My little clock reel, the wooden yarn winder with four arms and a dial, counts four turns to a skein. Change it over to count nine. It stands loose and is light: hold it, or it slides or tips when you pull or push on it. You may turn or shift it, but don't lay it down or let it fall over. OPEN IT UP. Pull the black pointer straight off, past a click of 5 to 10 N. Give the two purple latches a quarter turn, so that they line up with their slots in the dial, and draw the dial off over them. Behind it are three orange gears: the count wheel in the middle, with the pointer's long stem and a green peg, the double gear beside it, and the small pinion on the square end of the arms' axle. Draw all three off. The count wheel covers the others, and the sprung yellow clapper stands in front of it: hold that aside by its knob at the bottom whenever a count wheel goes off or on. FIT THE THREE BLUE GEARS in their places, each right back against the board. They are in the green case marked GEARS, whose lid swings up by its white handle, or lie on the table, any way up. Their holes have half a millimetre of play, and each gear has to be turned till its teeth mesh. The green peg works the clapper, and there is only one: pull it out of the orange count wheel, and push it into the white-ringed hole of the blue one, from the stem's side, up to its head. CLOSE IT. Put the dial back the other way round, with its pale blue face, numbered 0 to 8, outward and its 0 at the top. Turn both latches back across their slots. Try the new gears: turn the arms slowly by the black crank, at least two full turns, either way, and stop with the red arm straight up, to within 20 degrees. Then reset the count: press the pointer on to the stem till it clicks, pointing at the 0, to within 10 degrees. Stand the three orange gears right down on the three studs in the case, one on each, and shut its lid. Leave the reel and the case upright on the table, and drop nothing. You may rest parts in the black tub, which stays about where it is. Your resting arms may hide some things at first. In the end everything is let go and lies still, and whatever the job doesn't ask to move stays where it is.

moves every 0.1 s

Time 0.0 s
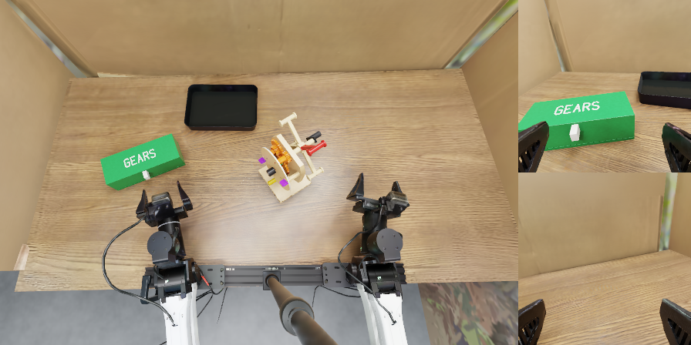C571 R580674306520498598598508480090 L431681301469507595595510530090

R492501499497497500460 L498502501500499496500
R484503497494494500460 L497503501500499492500
R474499494492490500460 L494506502500498485460
R471488491493490500477 L493505502502497480460
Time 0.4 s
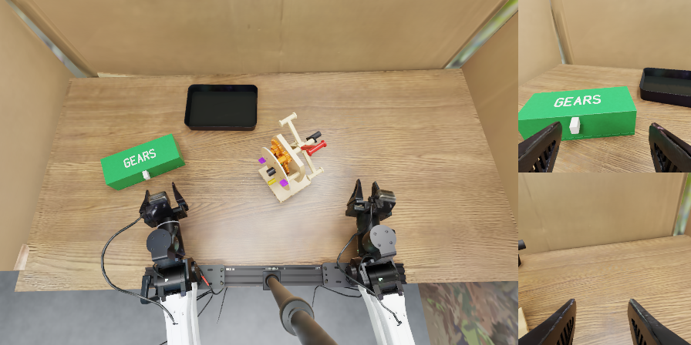C571 R572681305509512599599504490034 L429684301467512594594503533060

R469481489493489500489 L494503503503497476463
R469484488491489499500 L495499503504497475481
R470487489489489498500 L495497503505496474491
R470488489490489498500 L495491503507496474500
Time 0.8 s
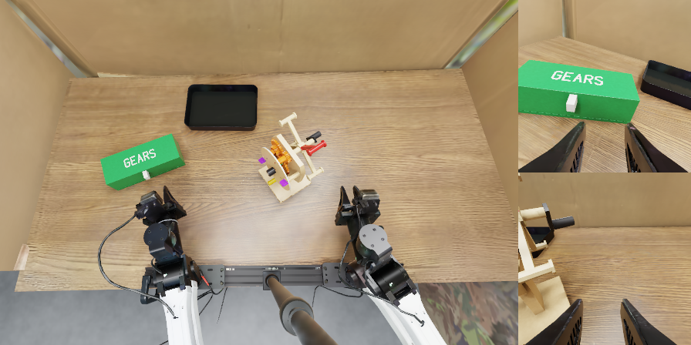C571 R559681300491528596600500510029 L427690301466523591590481539032

R470488490490489499500 L494488504509495474500
R469489490490488499500 L494488504509495474500
R469490491489488499500 L495489504508495475500
R468491492489487499500 L494489505508494475500
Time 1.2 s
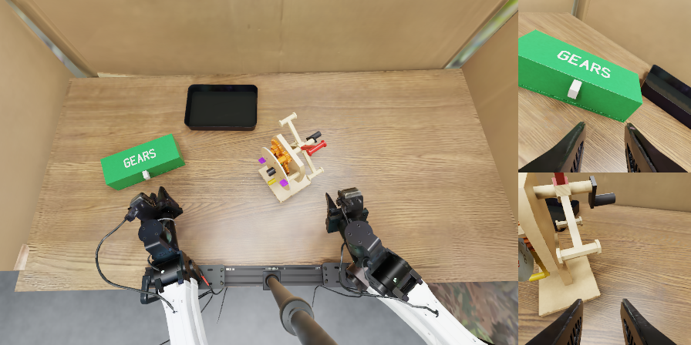C571 R549683296478544587597498525029 L424693301465530589579458545032

R464491493488486499500 L494488505508493475500
R460492492487484499500 L493489505509493475500
R455492494487482499500 L493488505509492476500
R453493496488481498500 L493489506509492476500
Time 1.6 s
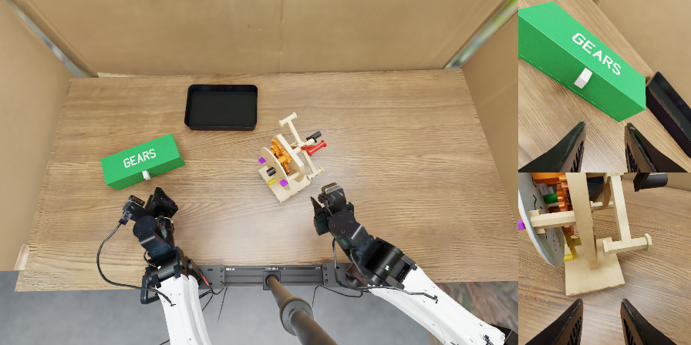C571 R539683294469557576592498539029 L422695301465536586563442550032

R453495500491482498500 L493488506509492476500
R454495503494483498500 L492489506509491476500
R464497507498488499500 L492489507509491477500
R473498511500492500500 L491489508509491477500
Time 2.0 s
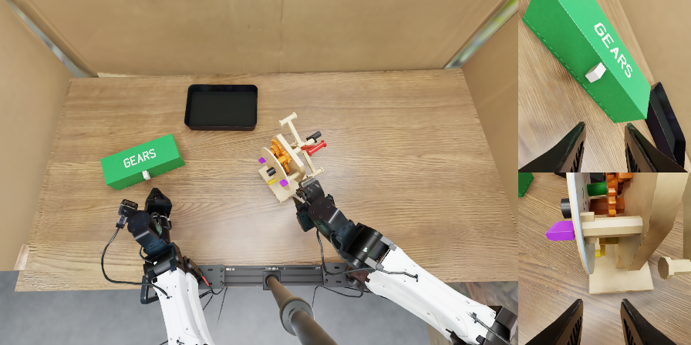C571 R526687296462567564586500552029 L419698301466544583538426555032

R484496508502494500500 L490489508509490477500
R490492505502496501500 L490489509510490478500
R493489503503497501500 L490490510510489478500
R494489503503498501500 L489492510509489478500
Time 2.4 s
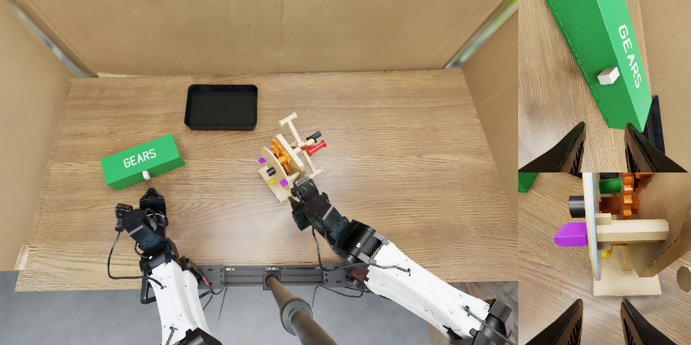C571 R524688296460568562584500554029 L417700302466548581516418555032

R494489503503498501500 L488493512509489478500
R495489504503498501500 L487493514509488479500
R496490504503499501500 L488493515509490482500
R497492503 L488492515508491486500
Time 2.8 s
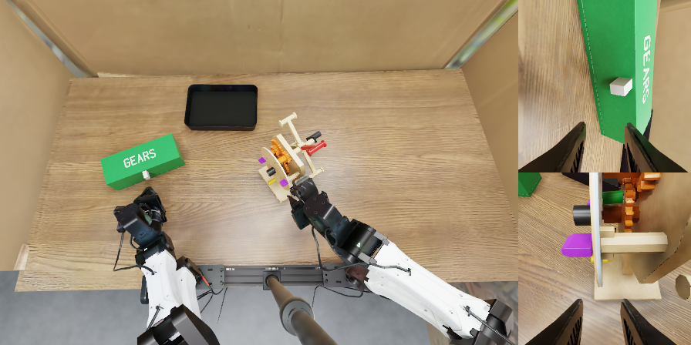C571 R523687297459566563583499555029 L414704304468554578488416553032

R498496501 L490491514507493489500
R499498501 L491489515507496494500
L491488515506498498500
L492489515505499499500
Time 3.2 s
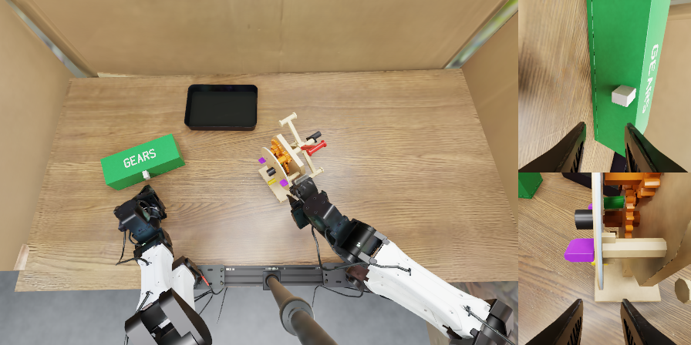C571 R523686297459566563583499555029 L412706306468554578479416550032

L493490515504500500500
L493489515504500501500
L493488513504500501500
L495487511504500501500
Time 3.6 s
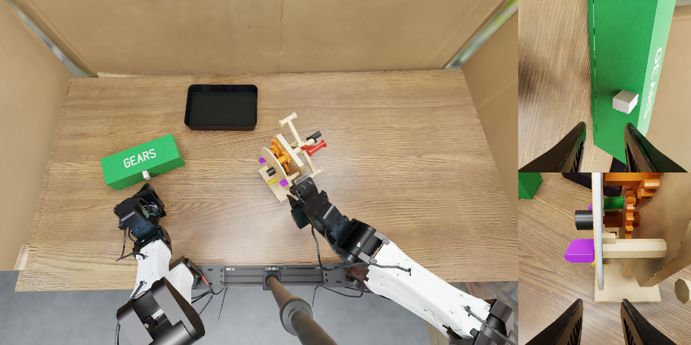C571 R523686297459566563583499555029 L411707308468555578478416550032

L495486510504500502500
L495485510504500502500
L496486510504500502500
L496486510504501502500
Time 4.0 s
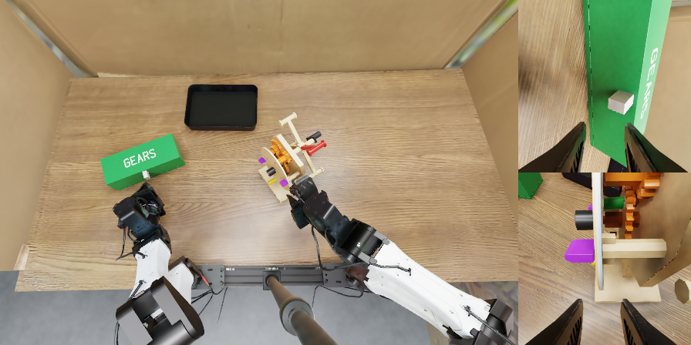C571 R523686297459566563583499555029 L410706309468553579478415548032

L497489507503501501500
L499494504
L500497502
L500499501
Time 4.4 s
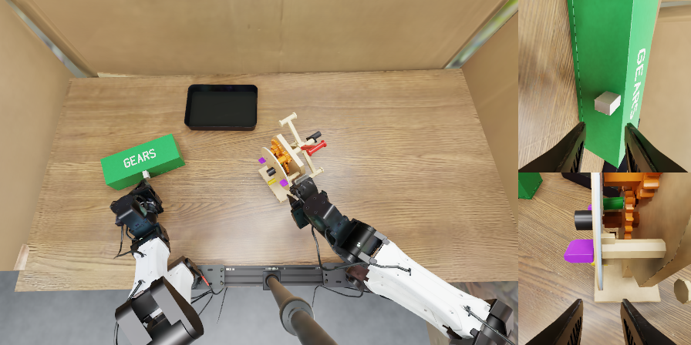C571 R523686297459566563583499555029 L409703310467551580479414547032

hold
hold
hold
hold
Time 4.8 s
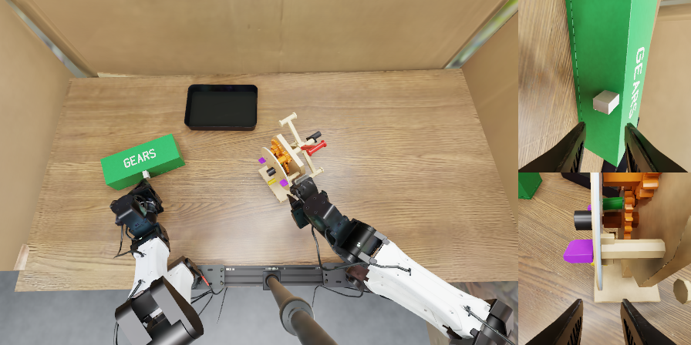C571 R523686297459566563583499555029 L410703311468551580479414546032

hold
R496503504 L497504506500500501500
R492506509 L495508513
R491510511 L493510517
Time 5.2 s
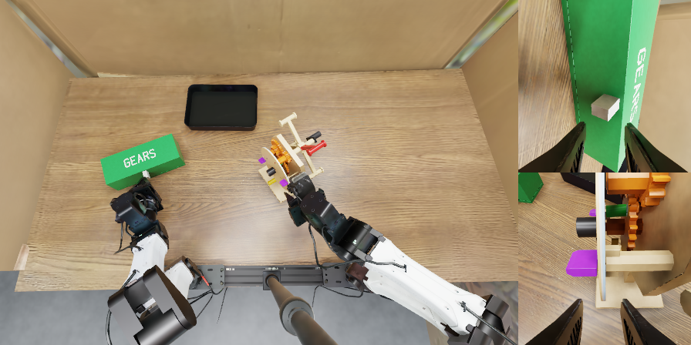C571 R520686299458565564583499555029 L409705313469551580480414546032

R493512511500499499500 L494509515
R496510508 L495506511500499501500
R499512505 L496505508
R499514503498498498500 L496504507
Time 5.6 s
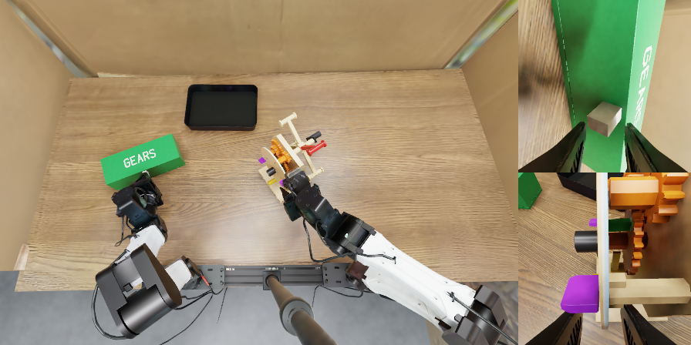C571 R518687303458563566584499555029 L408707318470550581480414546032

R499516502497498498500 L495504506
R499516500497498498500 L495502505
R499516500497498498500 L496501502
R500516501497498498500 L497500500
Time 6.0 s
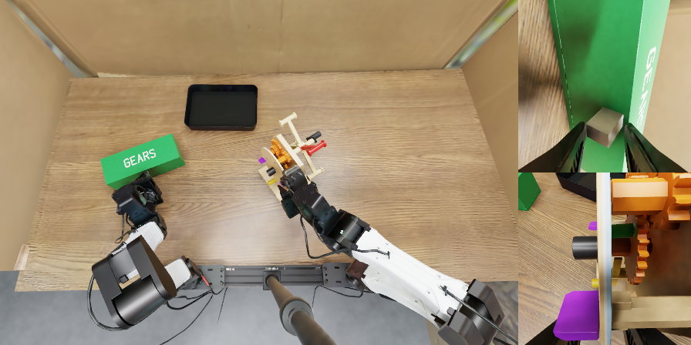C571 R516688305458563566584499555029 L407708319471551581480414547032

R500517500497498498500 L498500500
R501515498497498498500 L498500500
R503515496497498498500 L498500500
R503513495497498498492 L498501499
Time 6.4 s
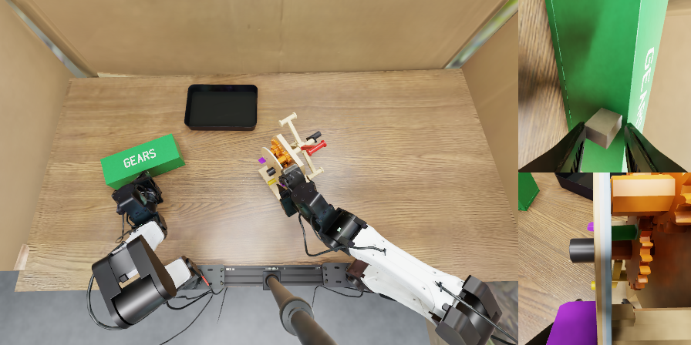C571 R516689306458563566584499554027 L407708320469550581480414546032

R503513495497498498492 L498501498
R503513495497498498485
R503513495497498498486
R502512495497498498489
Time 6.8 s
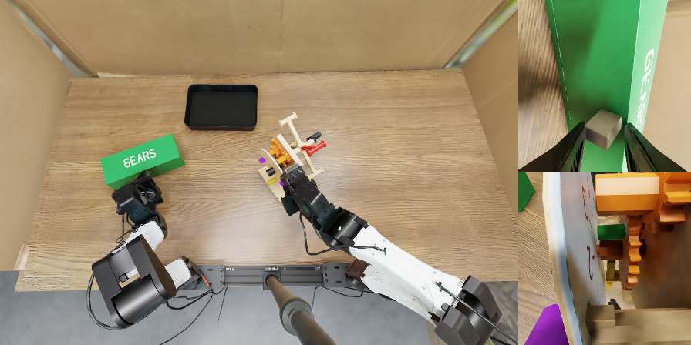C571 R517689307459563567585499553009 L407708320469550581480414546032

R501512493497497498492
R501511494497497498495
R501511494497497498495
R501511493497497498491
R500511493497497498491
R501511494497497498491
R501511494497497498491
R501511494497497498491
R500511493497497498491
R500511493497497498491
R501511494497497498491
R501511494497497498491
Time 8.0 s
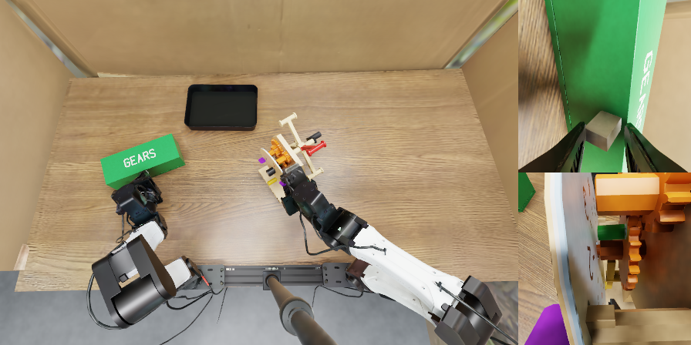C571 R517689307459562567585499553009 L406708319468550580480413546032

R501511493497497498491
R501511493497497498491 L502501500
R501511494497497498491 L502501500
R501511494497497498491
R502514492496497498514
R503517491496497497514
R502514492496497498511
R500504497
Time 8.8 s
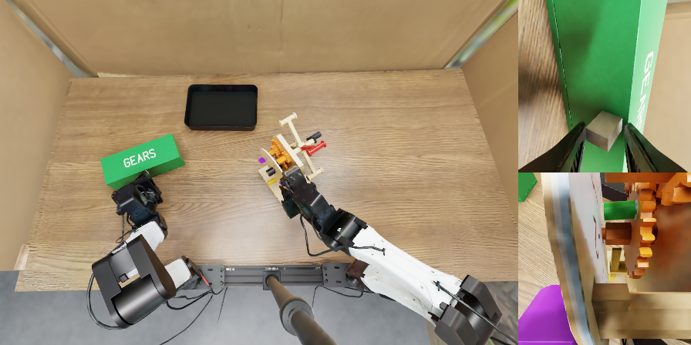C571 R517693305458565564583499556022 L406708319468550580480413546032

hold
hold
hold
hold
